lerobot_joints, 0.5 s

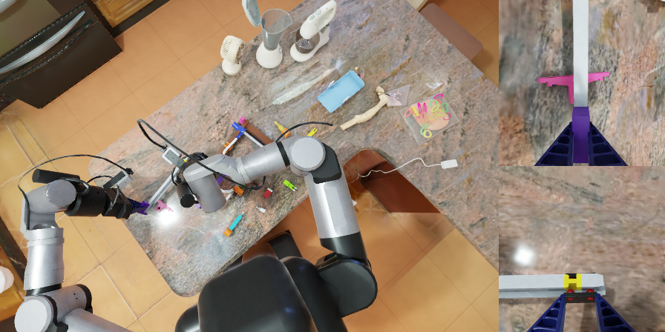R joints -93 -36 78 -100 -56 70 -23, 462 37 78, 53 20 -82, 43 -90 6, 27. L joints -72 63 -58 -63 114 93 135, 392 239 77, -24 -45 -86, -82 -38 42, 14. Camera 223 -84 960, 15 -7 -99, -43 -90 0
{"right_j1.pos": -93.4, "right_j2.pos": -35.5, "right_j3.pos": 77.9, "right_j4.pos": -99.5, "right_j5.pos": -56.1, "right_j6.pos": 70.4, "right_j7.pos": -23.1, "right_grip.pos": 26, "left_j1.pos": -71.6, "left_j2.pos": 63.3, "left_j3.pos": -58.0, "left_j4.pos": -62.9, "left_j5.pos": 113.7, "left_j6.pos": 92.9, "left_j7.pos": 135.5, "left_grip.pos": 13}

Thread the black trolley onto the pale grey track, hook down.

{"right_j1.pos": -94.0, "right_j2.pos": -33.2, "right_j3.pos": 78.0, "right_j4.pos": -98.9, "right_j5.pos": -55.7, "right_j6.pos": 71.5, "right_j7.pos": -21.6, "right_grip.pos": 0, "left_j1.pos": -71.6, "left_j2.pos": 63.3, "left_j3.pos": -58.0, "left_j4.pos": -62.9, "left_j5.pos": 113.7, "left_j6.pos": 92.9, "left_j7.pos": 135.5, "left_grip.pos": 0}
